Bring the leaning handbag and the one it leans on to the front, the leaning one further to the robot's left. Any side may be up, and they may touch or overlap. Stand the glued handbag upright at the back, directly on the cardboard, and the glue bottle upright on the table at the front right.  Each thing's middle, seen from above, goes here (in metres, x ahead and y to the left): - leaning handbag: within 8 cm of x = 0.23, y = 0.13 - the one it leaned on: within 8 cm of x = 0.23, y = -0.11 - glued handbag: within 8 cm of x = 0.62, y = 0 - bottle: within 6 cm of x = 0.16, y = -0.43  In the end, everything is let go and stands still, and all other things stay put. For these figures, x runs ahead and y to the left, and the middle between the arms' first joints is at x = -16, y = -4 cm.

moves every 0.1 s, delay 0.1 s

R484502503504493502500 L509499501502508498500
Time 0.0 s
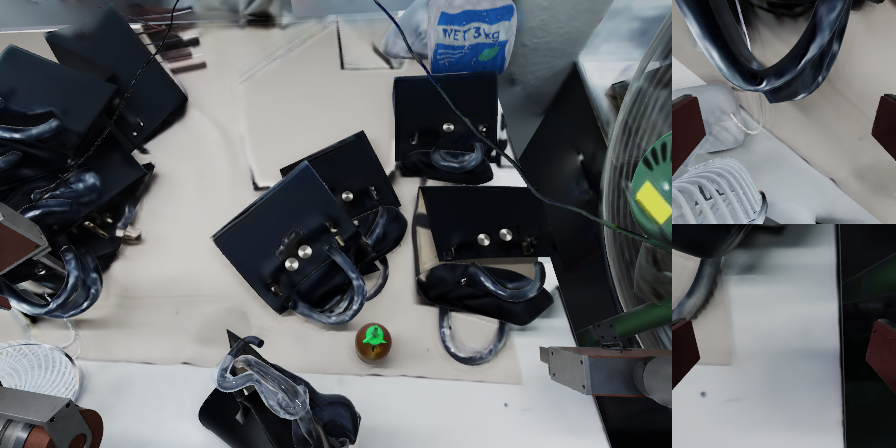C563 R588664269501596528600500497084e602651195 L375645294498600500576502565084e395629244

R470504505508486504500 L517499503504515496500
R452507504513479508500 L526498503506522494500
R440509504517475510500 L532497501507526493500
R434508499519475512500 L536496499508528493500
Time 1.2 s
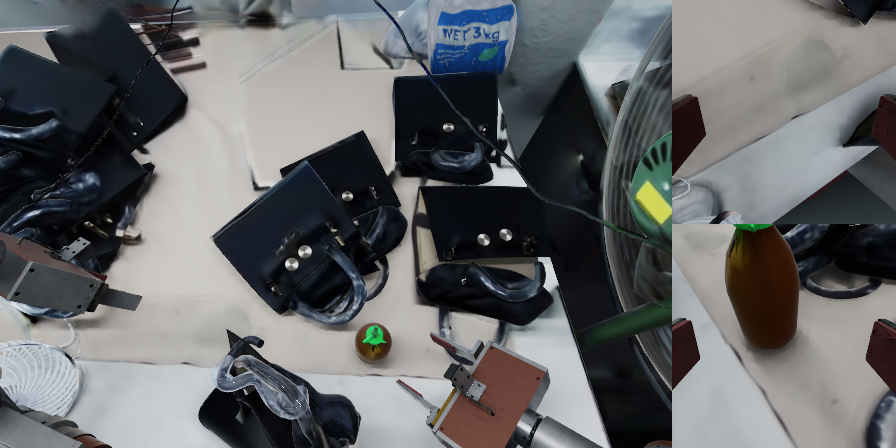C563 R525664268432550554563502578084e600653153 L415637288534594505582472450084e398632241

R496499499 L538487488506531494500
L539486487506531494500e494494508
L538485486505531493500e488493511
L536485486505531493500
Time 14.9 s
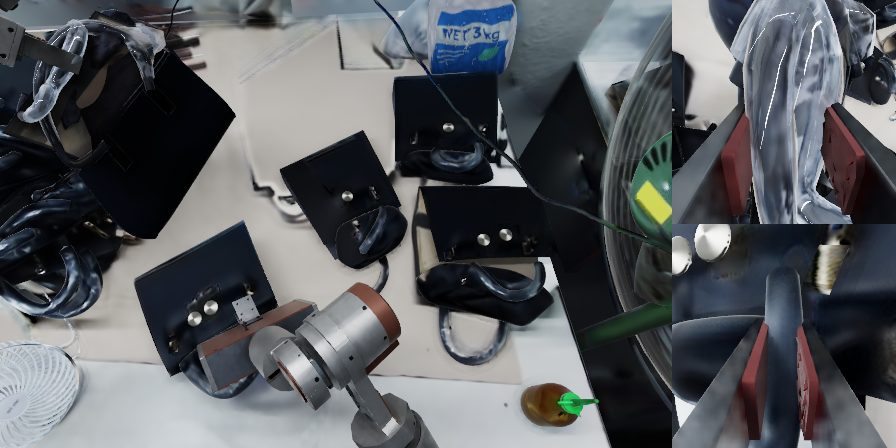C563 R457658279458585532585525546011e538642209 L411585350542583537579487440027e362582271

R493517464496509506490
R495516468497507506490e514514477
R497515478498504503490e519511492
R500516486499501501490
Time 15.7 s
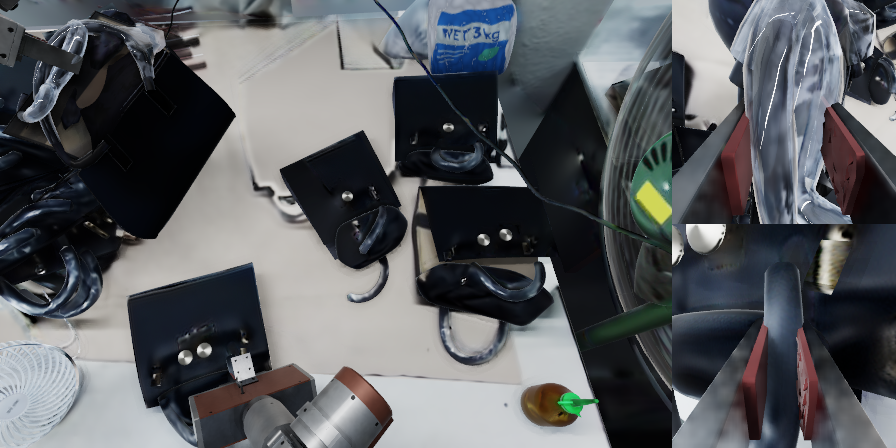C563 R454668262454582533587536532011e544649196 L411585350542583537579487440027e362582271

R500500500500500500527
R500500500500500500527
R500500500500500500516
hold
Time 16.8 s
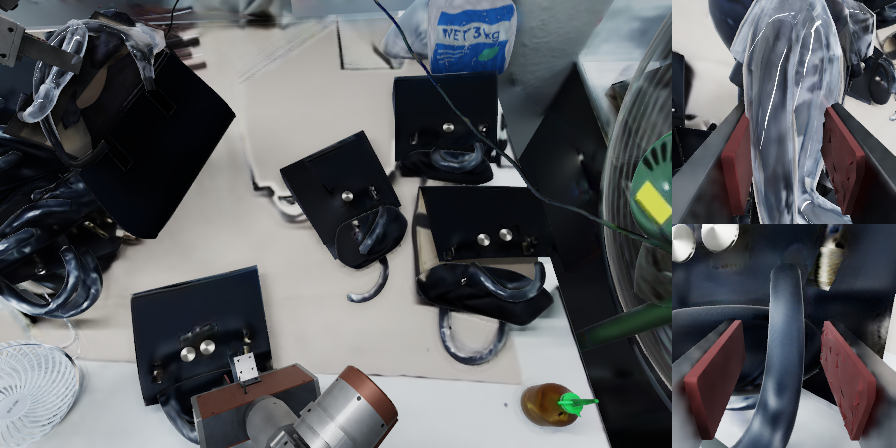C563 R457665262455583533588535531037e544648199 L411585350542583537579487440026e362582271

R542486544491515492500e501481551
R544489554490518492500e506476559
R544489557490518492500
R546489556490518494500
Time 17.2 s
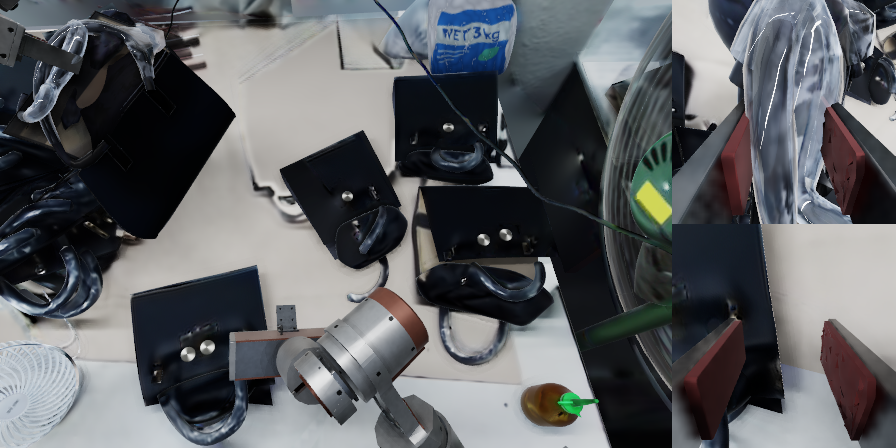C563 R474659279471591529596528506037e545641216 L411585350542583537579487440026e362582271

R547488554491518496500
R548487552492517498500e520474544
R549486551492516500500e525474543
R547488547494513502500
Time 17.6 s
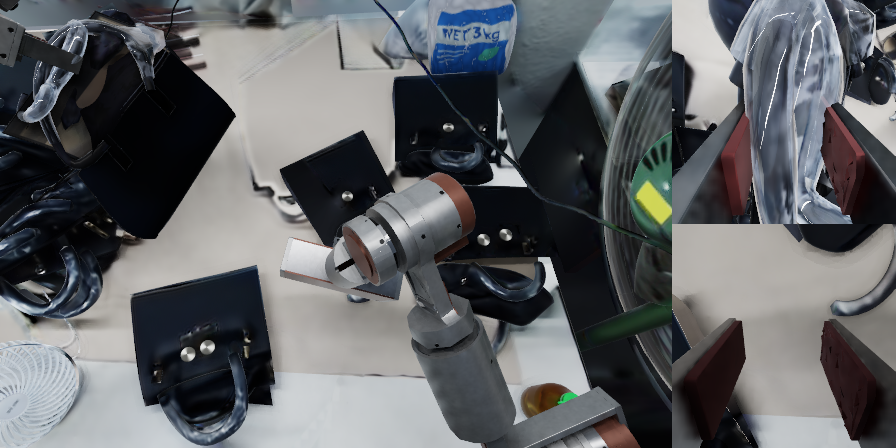C563 R495654301482596522595523477037e550631233 L411585350542583537579487440026e362582271

R543490542495512503500
R533500533497509503500
R523508526498506504500
R512506514499503502500
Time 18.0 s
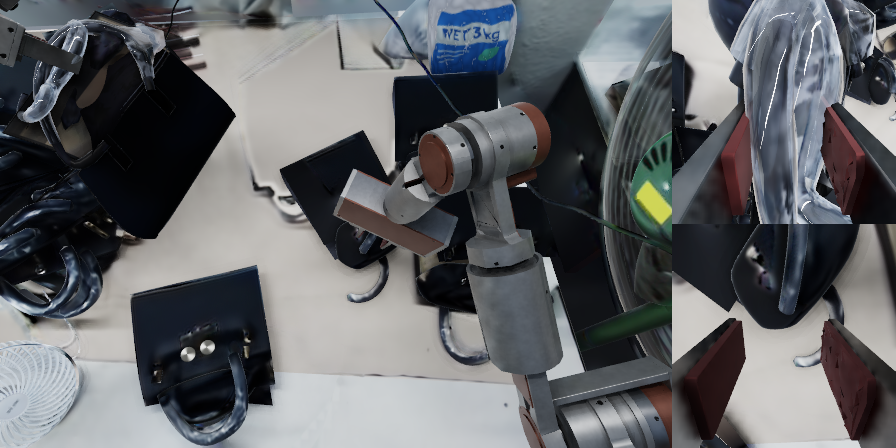C563 R512652317481596519589525461037e558624243 L411585350542583537579487440026e362582271

R504502504
hold
hold
hold
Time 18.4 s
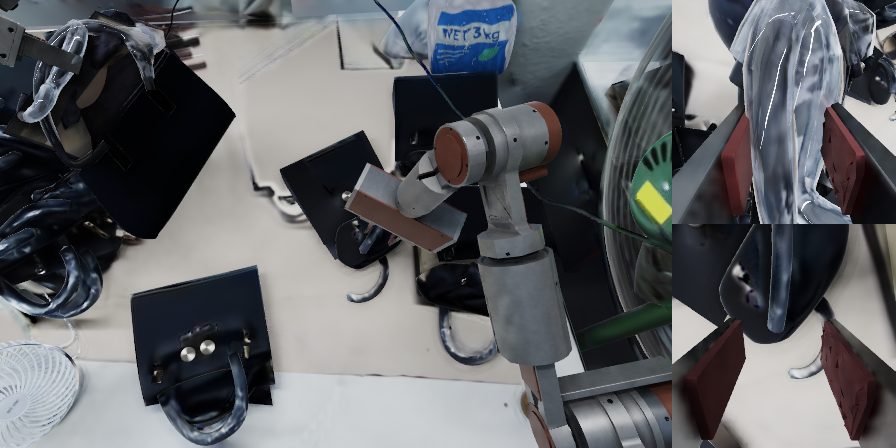C563 R515654319481597518588525459037e560624243 L411585350542583537579487440026e362582271

R496516504500499500500
R492531507
R491535507500498500500
R491533507
R494526506499499501500
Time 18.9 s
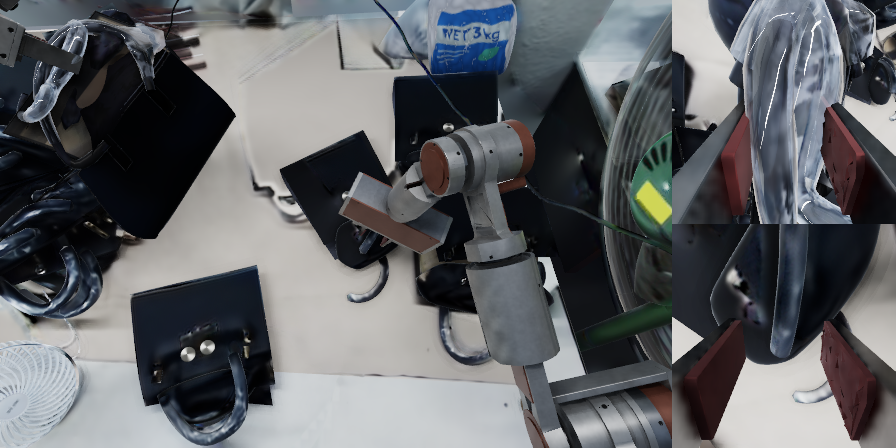C563 R512665322480596518588526461037e559625242 L411585350542583537579487440026e362582271

R495519504
R498509502
R499502500
hold
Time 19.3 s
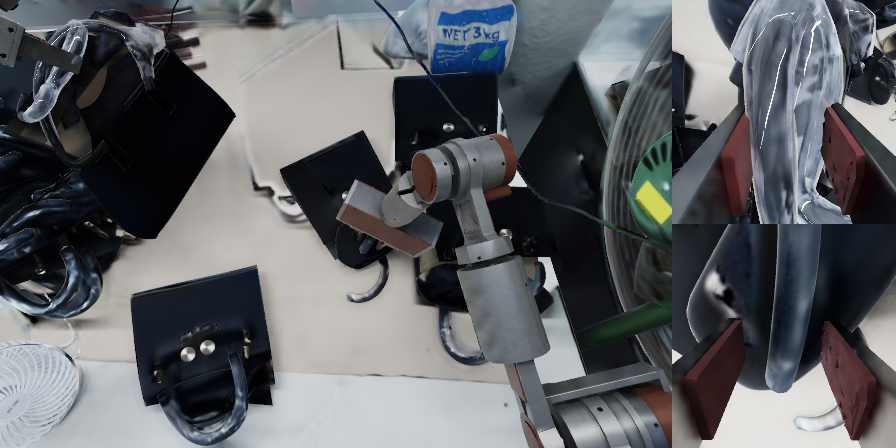C563 R510672324480596517589526461037e558626241 L411585350542583537579487440026e362582271

hold
R500501500500499500462
R500501500500499500462
R500500500500500500480
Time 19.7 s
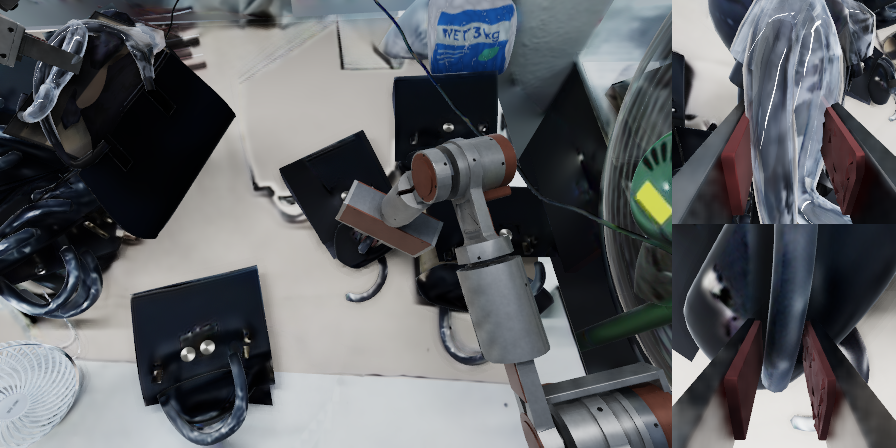C563 R510672324479596517589526462015e558626241 L411585350542583537579487440026e362582271

R500500500500500500490
R500500500500500500490
R500500500500500500490
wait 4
R499492489500501500490
R497484479500502500490
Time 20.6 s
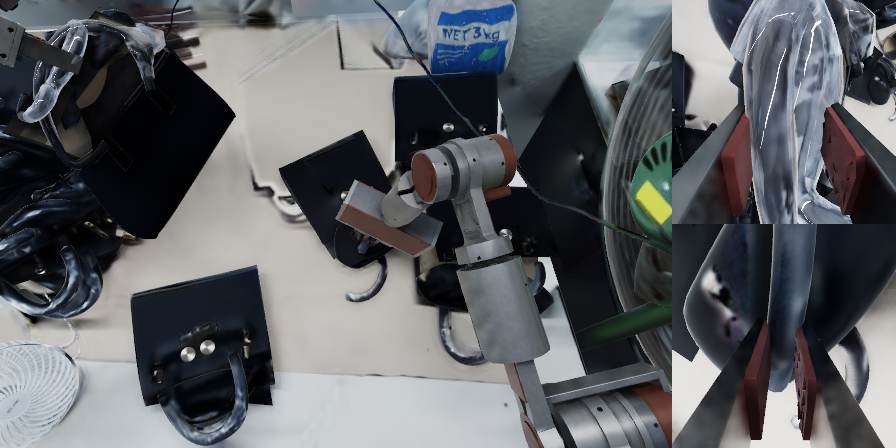C563 R510671323479596517588526461010e558627240 L411585350542583537579487440026e362582271

R493490464501506500490 L512508504
R491498451500510500490 L524516509
R491502445499511500491 L535525512
R490501445500511500491 L540532514499500499490
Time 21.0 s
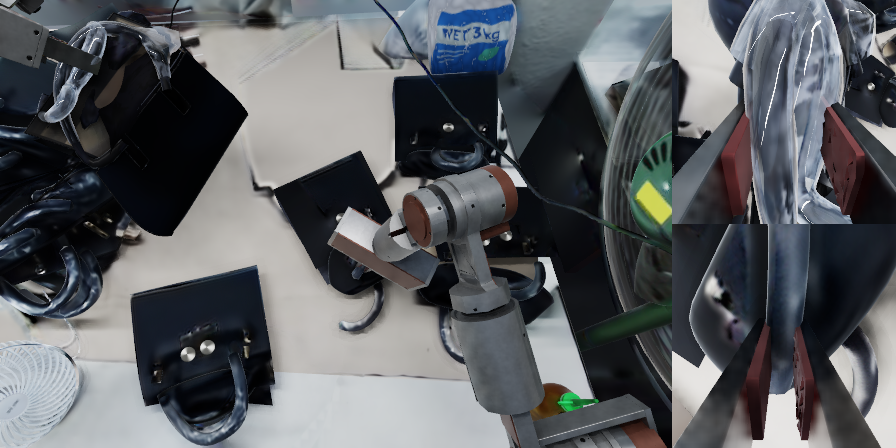C563 R507668307481596520584526453009e556635231 L418589353542582538579487440026e366583272

R490502445500511500491e498522466 L545535516e536515500
R490502445500511500491e499519468 L548536518e539512500
R491501445500510499491 L552534517
R491501445500510500491 L551532517
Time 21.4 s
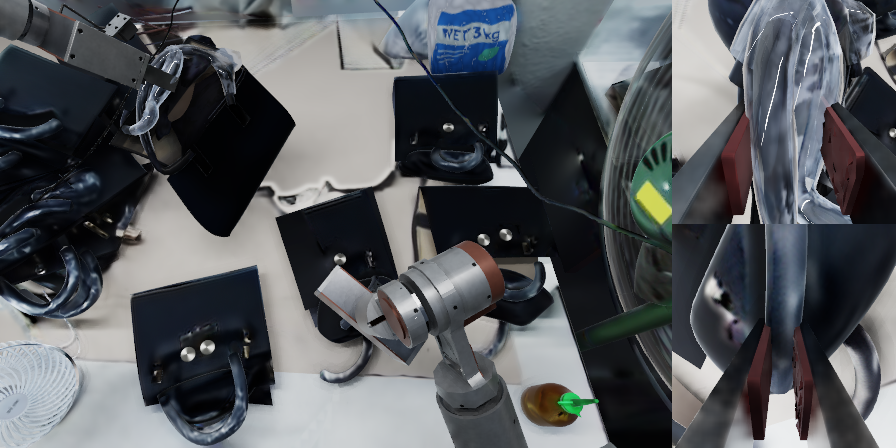C563 R502668284485596523575526439009e553644216 L437604360542583537579486441026e380588271

R491502450500509500492 L546530516
R492502455500509500492 L542529515
R493504462500506500492e502508480 L533529511
R494506467500504500492e507507486 L526527508
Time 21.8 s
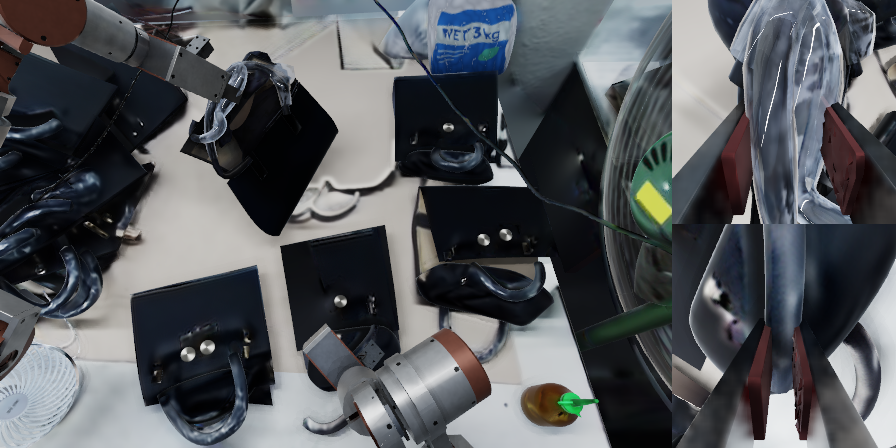C563 R497669264488596525565526429008e549649202 L455618366543583537579486441026e392587271

R496508476 L517525505
R497509482 L511522503e500502500
R499506490 L505518502e495502500
R500502497e508501506 L502514501
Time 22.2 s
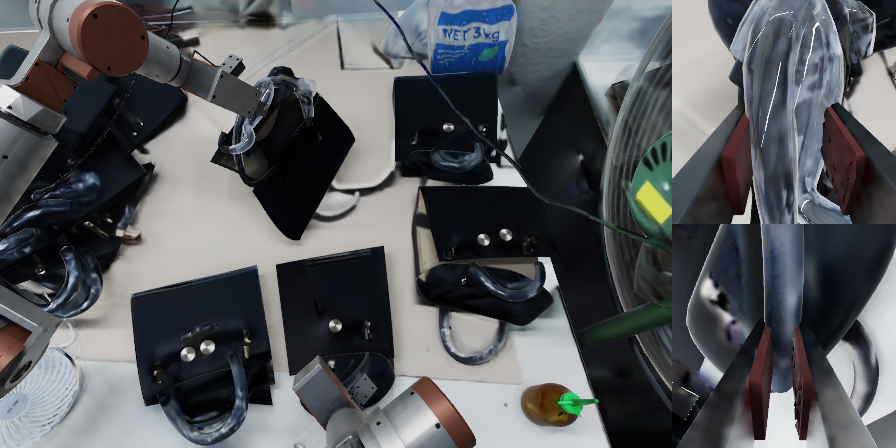C563 R495671255489596525564527428008e551651197 L463628367543583537579486440026e396588270

Re507500509 L500508500
L500502500
hold
hold
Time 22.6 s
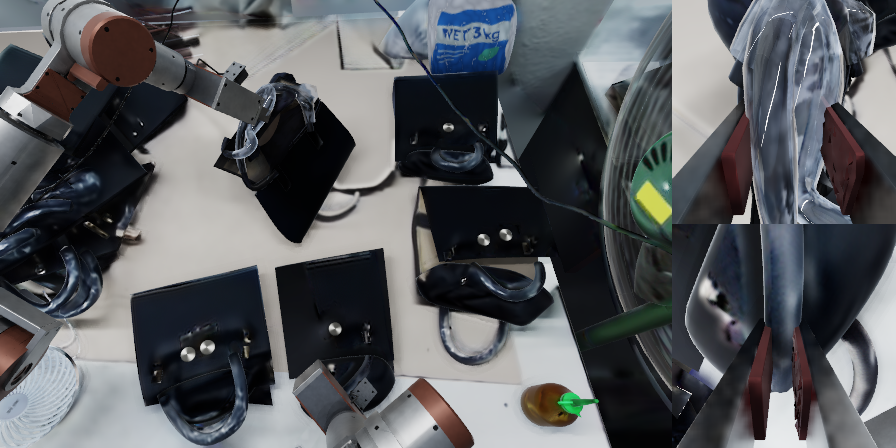C563 R495672254489596525564526428008e552651198 L462630367543583537579486441026e395589270

R500500500500500500532 L500500500500499500514
R500500500500500500532 L500500500500499500512
R500500500499500500519 L500500500500500500507
hold
hold
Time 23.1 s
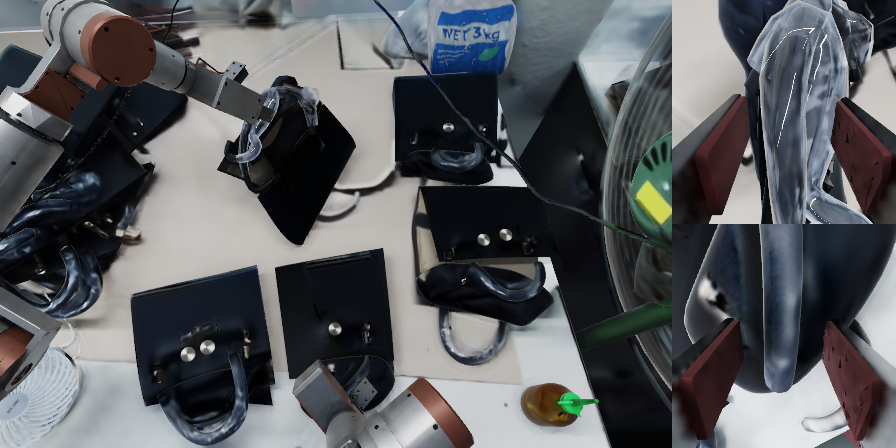C563 R495672254489596525564526428039e552651199 L463630368543582537580485441038e395589270

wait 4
R502486496
R504471492
R504460491
R504456490
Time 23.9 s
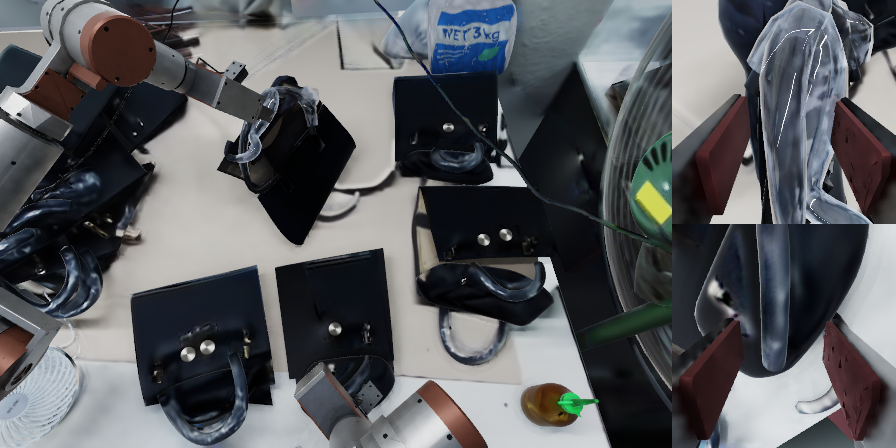C563 R497664252490597524564525427039e550650201 L463630368543582537580485441038e395589270

R502474494e494491518 Le494498502
R500492499e502497510 Le494498502
hold
hold
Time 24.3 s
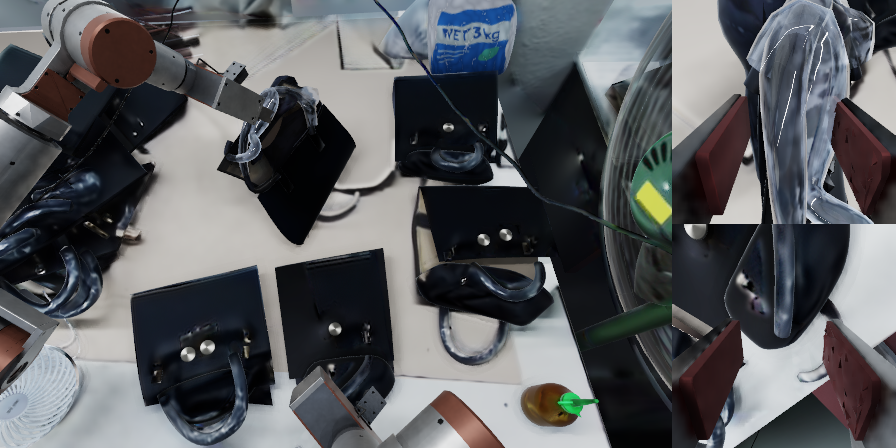C563 R497655250488596525564526428039e547646207 L462630368542583537580486441038e394588271

hold
hold
L500500499500500500513
L500500500500500500513
hold
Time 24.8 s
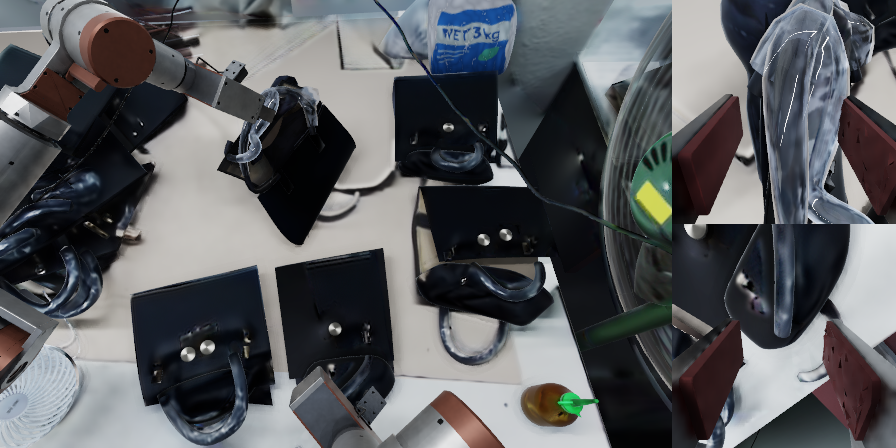C563 R497655250488596525564526428039e547646207 L462630368542582538580486441048e394588271

hold
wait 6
L496492496500500500508
L492485492500500500508
L487476489
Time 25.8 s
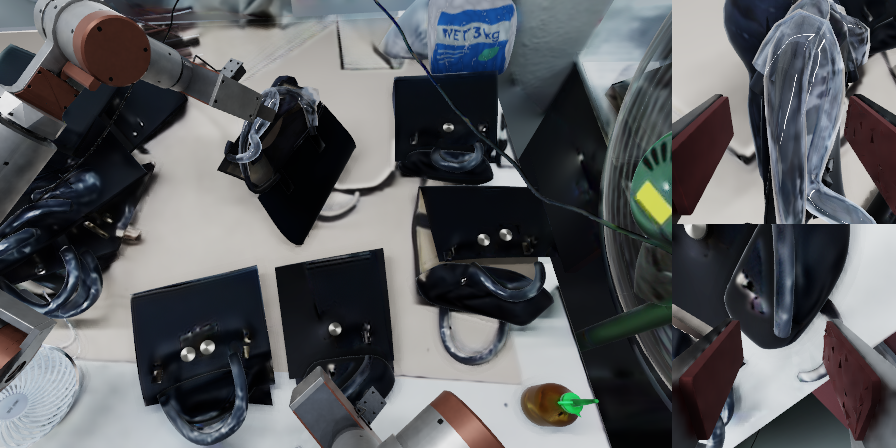C563 R497655250488596525564526428039e547646207 L462627367543582538580486441057e392588271

L484470486
L484471486
L485473488
L492485493
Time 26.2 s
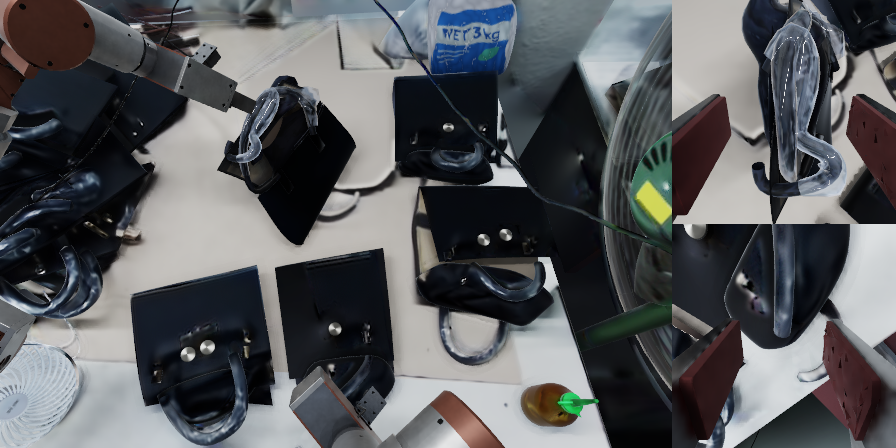C563 R497655250488596525564526428039e547646207 L455615361542582538580486441058e387589271

L497496499
hold
hold
hold
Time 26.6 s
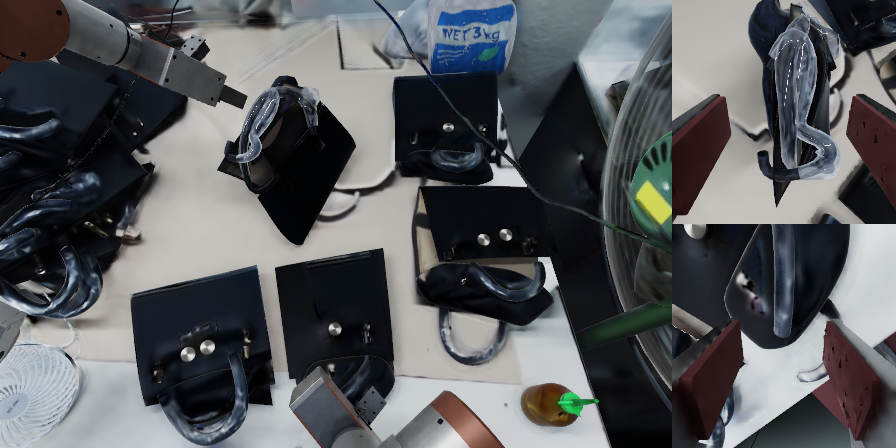C563 R497655250488596525564526428039e547646207 L454613361542582538580486441058e385588272

hold
hold
hold
hold
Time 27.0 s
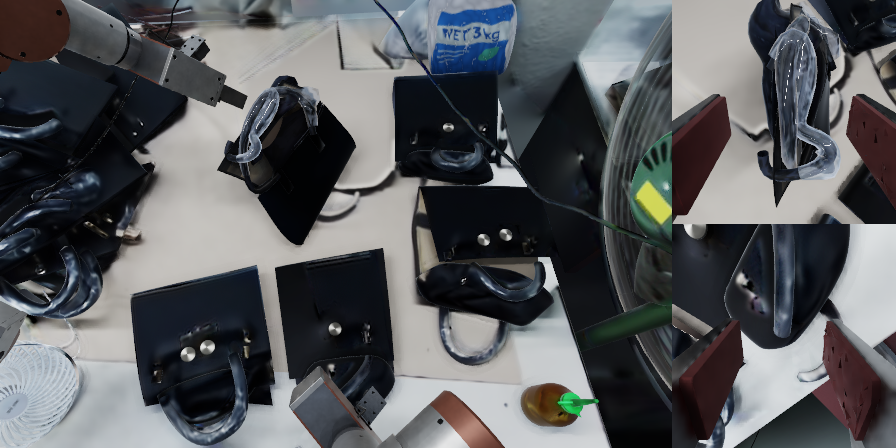C563 R497655250488596525564526428039e547646207 L454613361542582538580486441058e385588272

hold
hold
hold
hold
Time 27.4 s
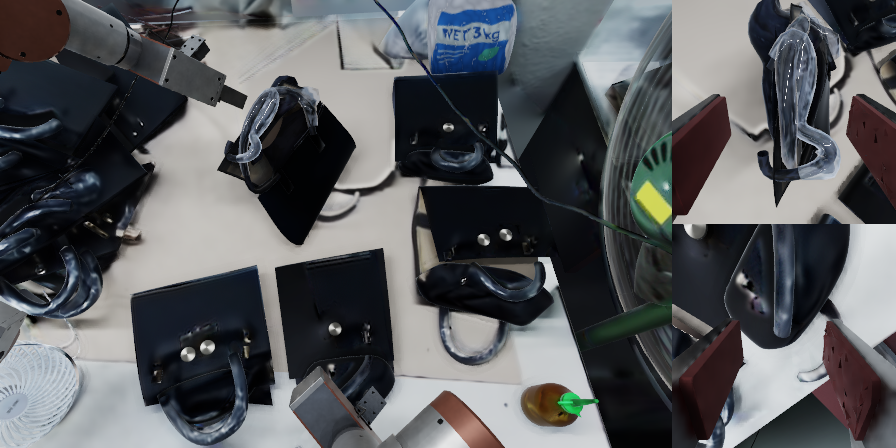C563 R497655250488596525564526428039e547646207 L454613361542582538580486441058e385588272

hold
hold
hold
hold
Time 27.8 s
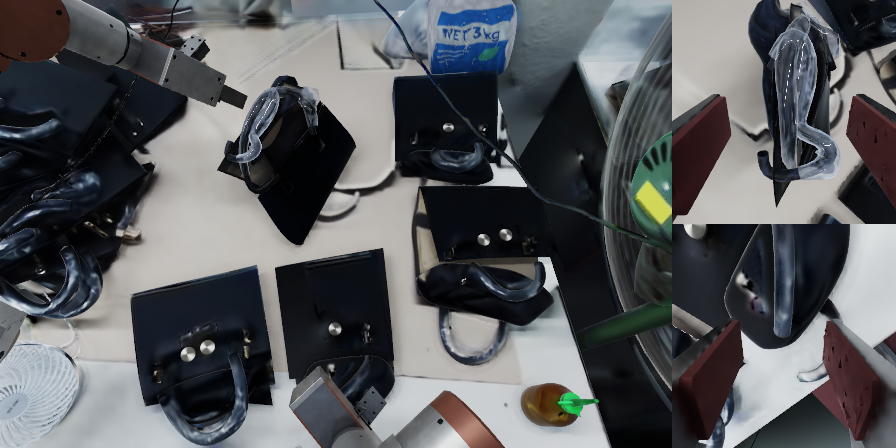C563 R497655250488596525564526428039e547646207 L454613361542582538580486441058e385588272

done
